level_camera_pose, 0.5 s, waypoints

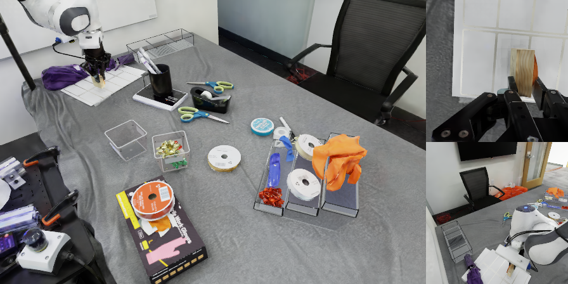R -482 560 1031, -14 99 8, 52 1 85, 24. Camera 631, -3 67 74, 100 4 0
R379640508486599508552501585024

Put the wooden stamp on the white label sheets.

R380644510485599508553501584000
